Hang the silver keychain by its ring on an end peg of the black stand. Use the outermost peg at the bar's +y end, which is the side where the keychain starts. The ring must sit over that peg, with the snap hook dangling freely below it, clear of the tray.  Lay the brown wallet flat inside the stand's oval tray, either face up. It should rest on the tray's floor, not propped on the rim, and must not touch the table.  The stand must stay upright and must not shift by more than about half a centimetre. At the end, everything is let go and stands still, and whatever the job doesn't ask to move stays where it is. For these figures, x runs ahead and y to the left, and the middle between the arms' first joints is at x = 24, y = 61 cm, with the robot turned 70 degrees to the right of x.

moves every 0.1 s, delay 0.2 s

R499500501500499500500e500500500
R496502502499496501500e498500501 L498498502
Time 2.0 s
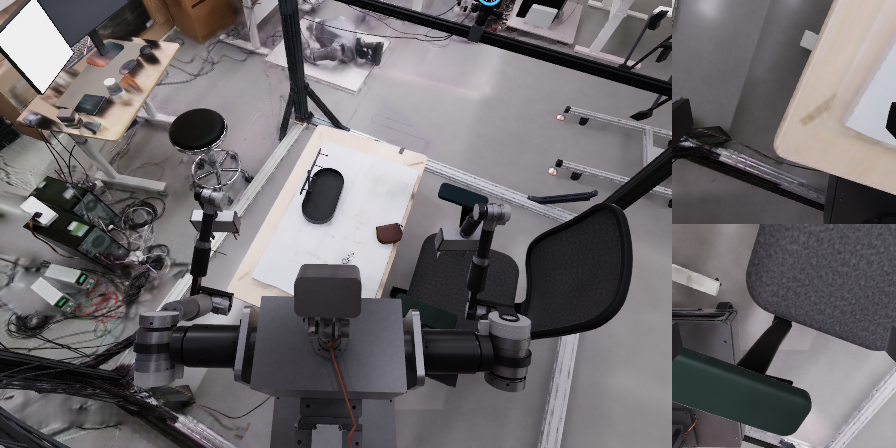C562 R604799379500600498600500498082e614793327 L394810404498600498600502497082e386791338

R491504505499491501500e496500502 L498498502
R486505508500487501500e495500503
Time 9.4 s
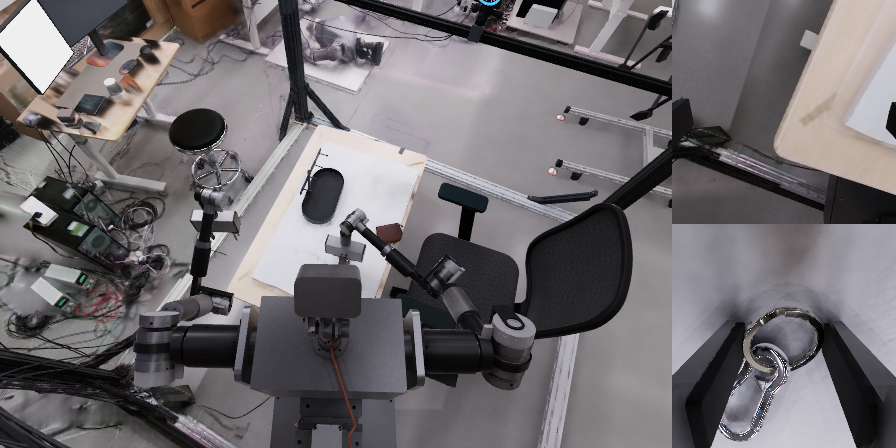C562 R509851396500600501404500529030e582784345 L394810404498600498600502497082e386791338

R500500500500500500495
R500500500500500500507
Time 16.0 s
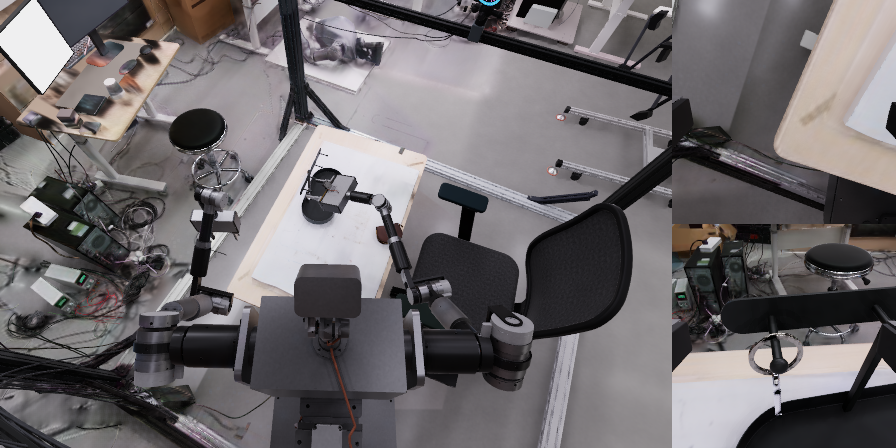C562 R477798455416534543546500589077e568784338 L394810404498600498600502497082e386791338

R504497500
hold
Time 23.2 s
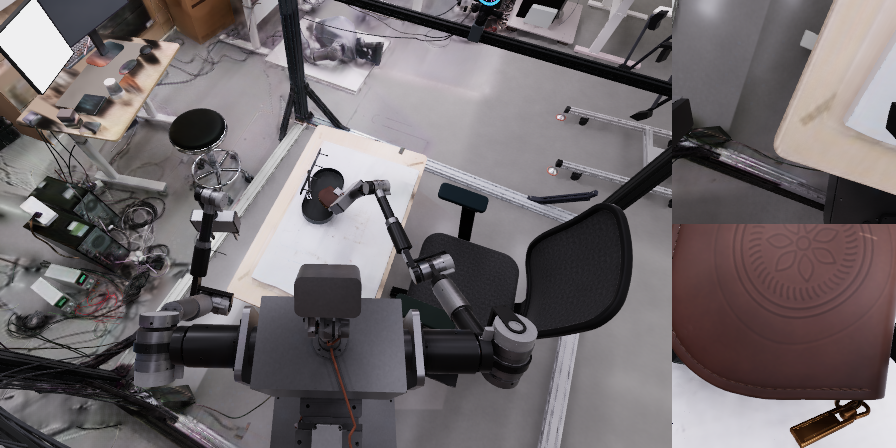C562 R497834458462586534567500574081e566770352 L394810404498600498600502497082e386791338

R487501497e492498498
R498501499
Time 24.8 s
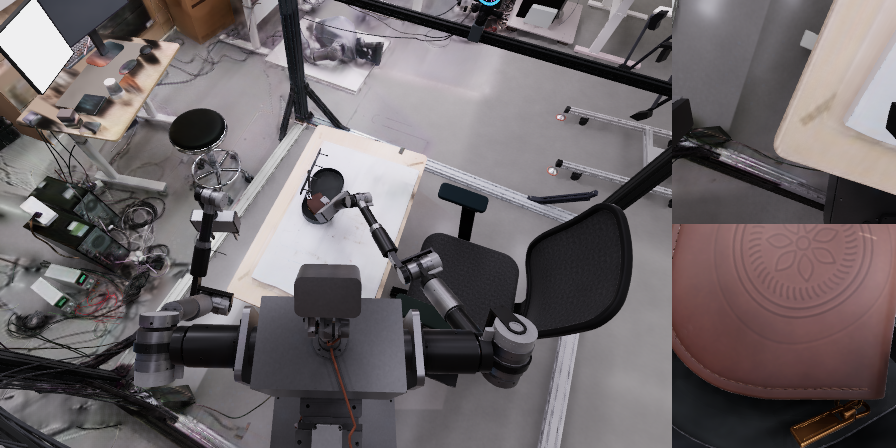C562 R486846457463585538571499570081e557767351 L394810404498600498600502497082e386791338

hold
R500500499499500500514
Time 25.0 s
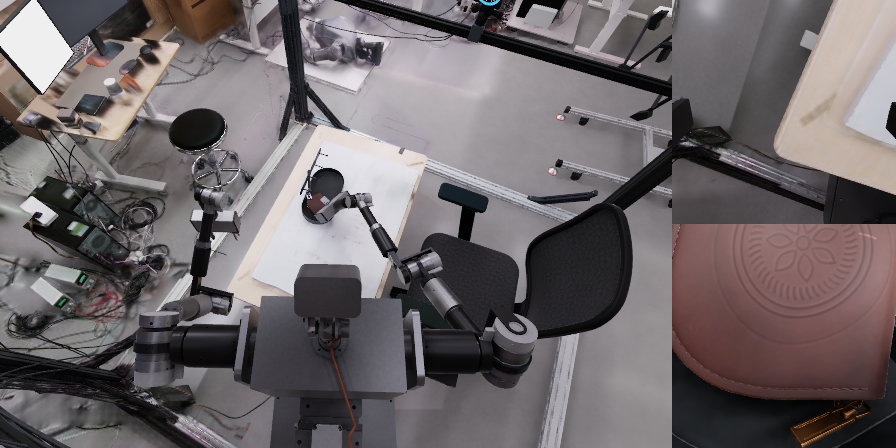C562 R486846457463585539571499570081e557767351 L394810404498600498600502497082e386791338

hold
hold
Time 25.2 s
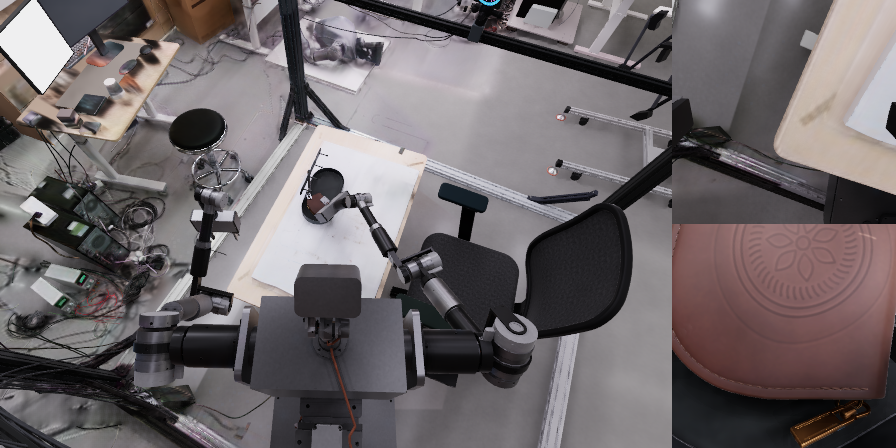C562 R486847457463585539571499570081e557766351 L394810404498600498600502497082e386791338

hold
hold
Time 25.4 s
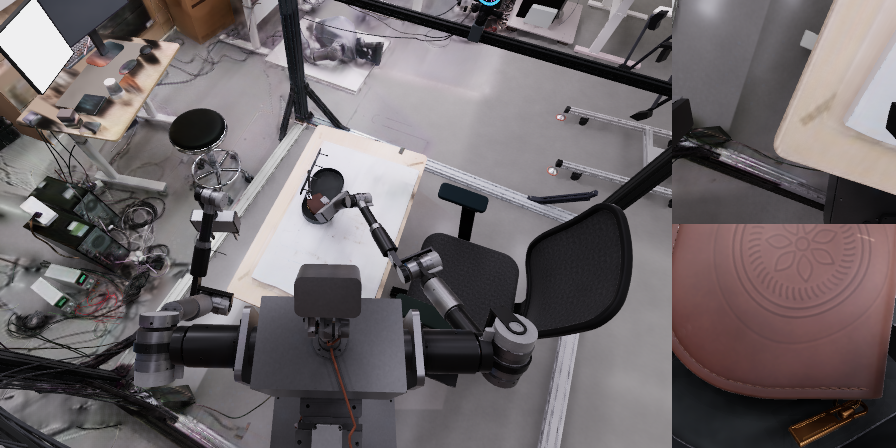C562 R486847457463585538571499570082e557766352 L394810404498600498600502497082e386791338

R502497498
R505494497
R507484495
R510478491
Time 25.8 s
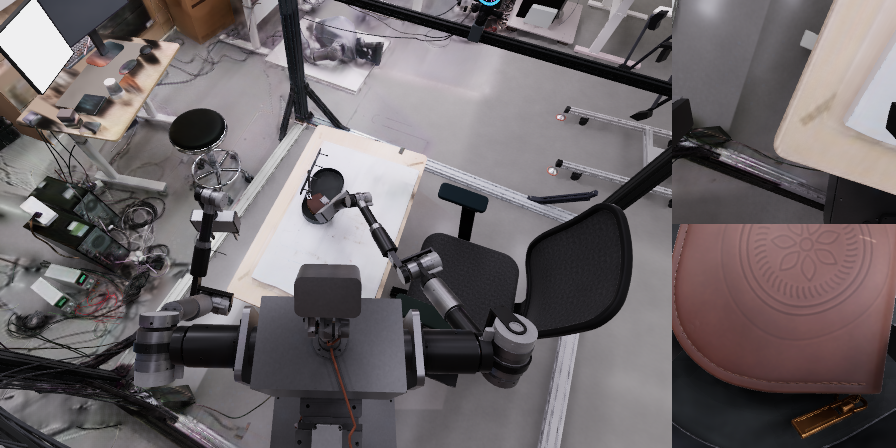C562 R486845457463585538571499571082e558767351 L394810404498600498600502497082e386791338

R512467489e520521491
R515461487e523519494
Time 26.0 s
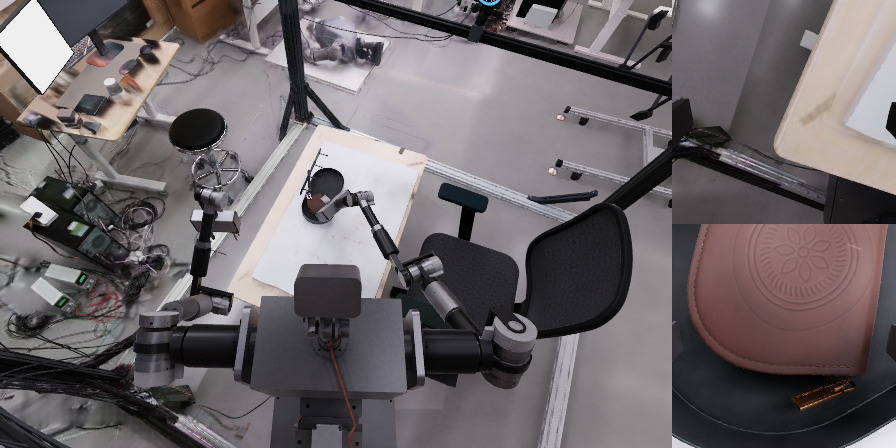C562 R488841455463585538571500571082e559771349 L394810404498600498600502497082e386791338

R516459488
R516459487
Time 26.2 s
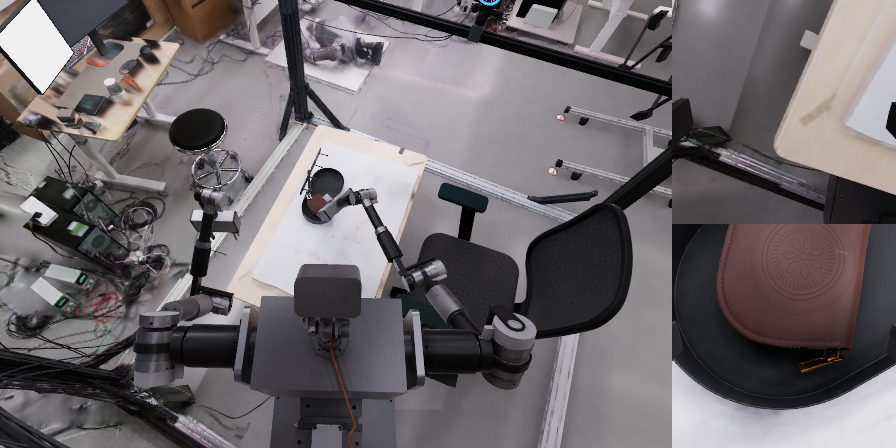C562 R490833452462585538571500570082e563775347 L394810404498600498600502497082e386791338

R512467490
R509476493
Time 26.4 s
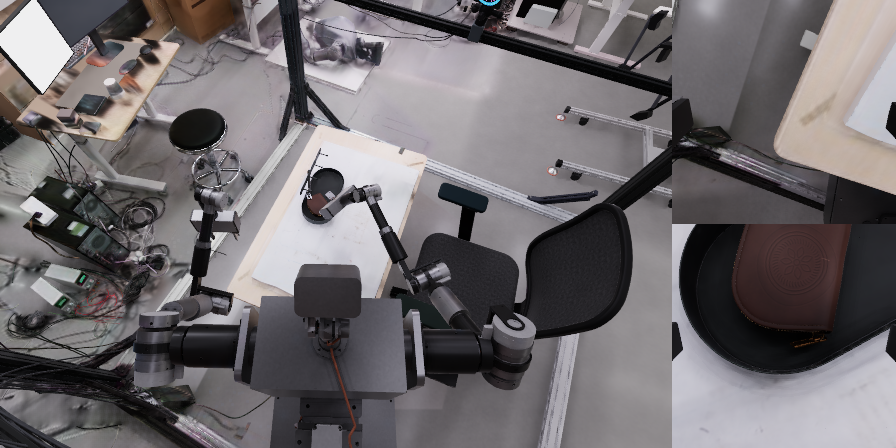C562 R493824449462585538571500571082e566777346 L394810404498600498600502497082e386791338

R504488497e510501504
R501497500e509500504
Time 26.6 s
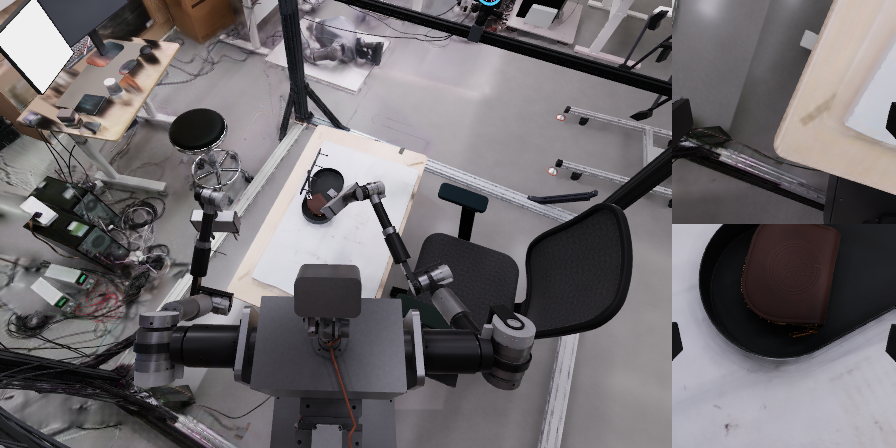C562 R495818447462584538571499571082e568779345 L394810404498600498600502497082e386791338

R502501500
hold
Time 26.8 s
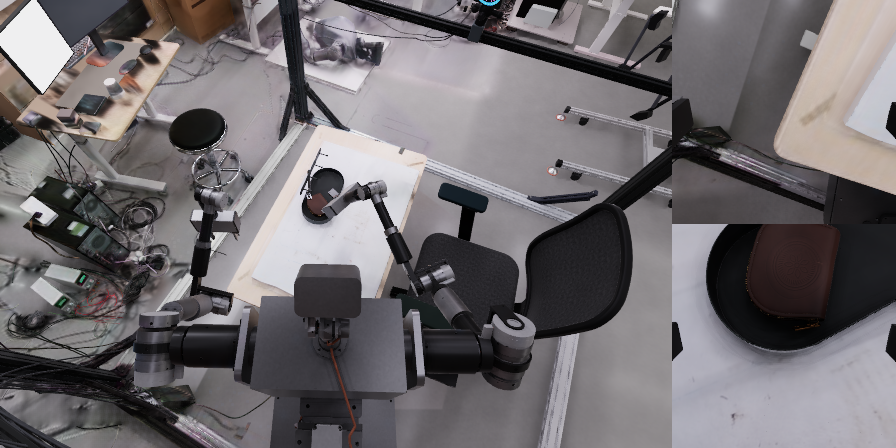C562 R496816446462585538571500571082e570779345 L394810404498600498600502497082e386791338

hold
hold
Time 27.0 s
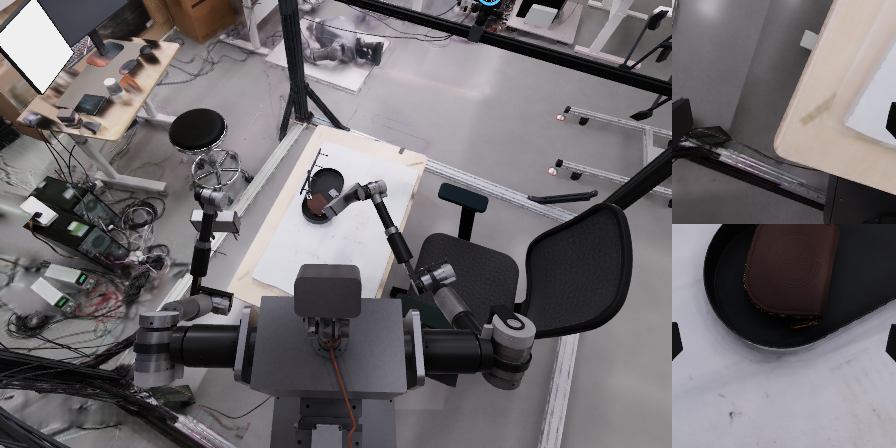C562 R496816446463585538571500571082e570779346 L394810404498600498600502497082e386791338

hold
hold
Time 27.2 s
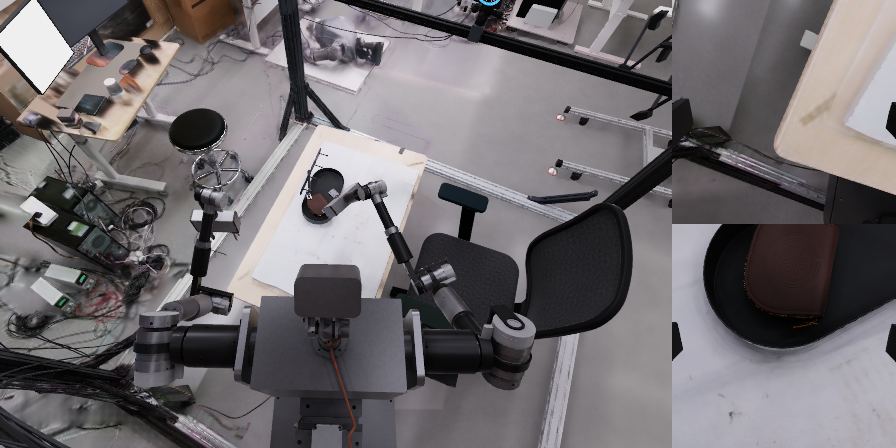C562 R496817446463585538571500571082e570779346 L394810404498600498600502497082e386791338

hold
hold
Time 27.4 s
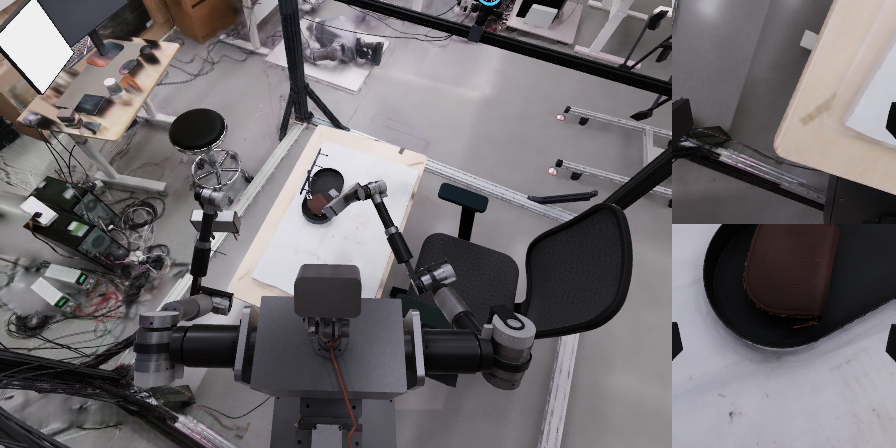C562 R496817446463585538571500570082e570779346 L394810404498600498600502497082e386791338

hold
hold
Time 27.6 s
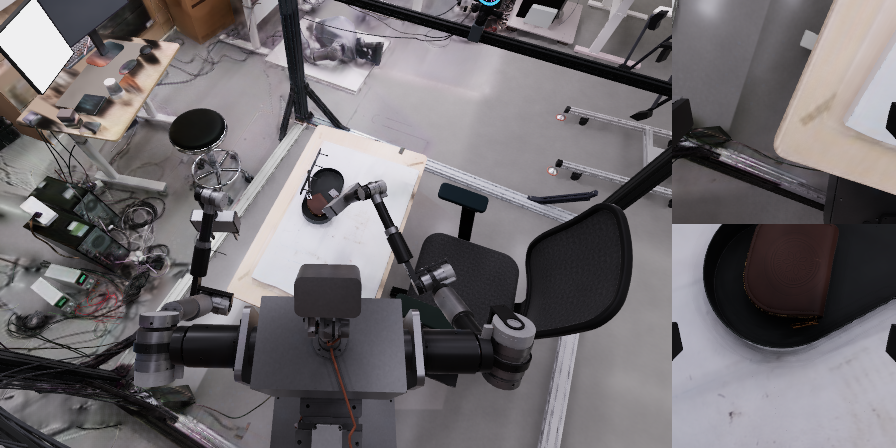C562 R496817446463585538571500570082e570779346 L394810404498600498600502497082e386791338

hold
hold
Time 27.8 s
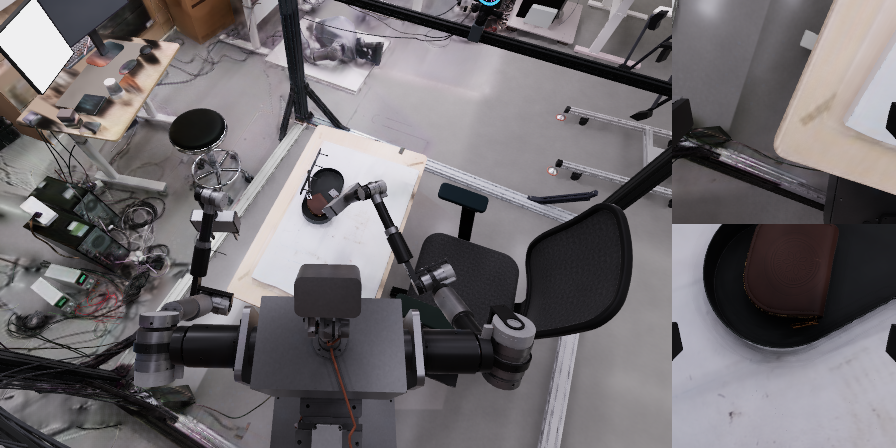C562 R496817446463585538571500570082e570779346 L394810404498600498600502497082e386791338

hold
hold
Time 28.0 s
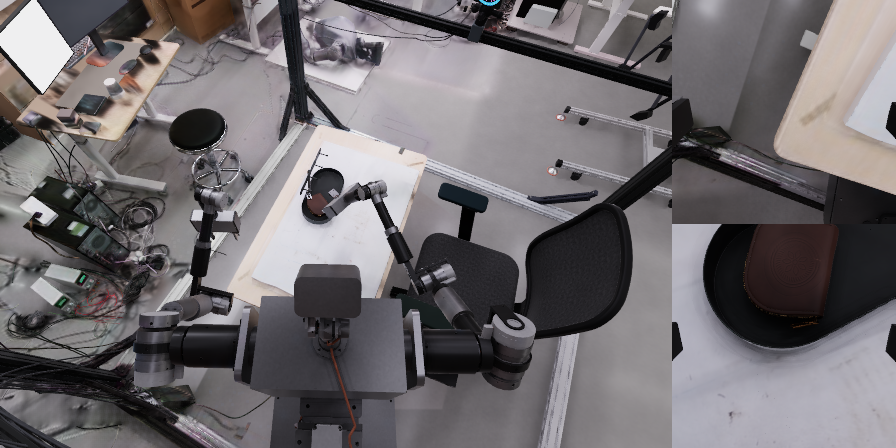C562 R496817446463585538571500570082e570779346 L394810404498600498600502497082e386791338

done
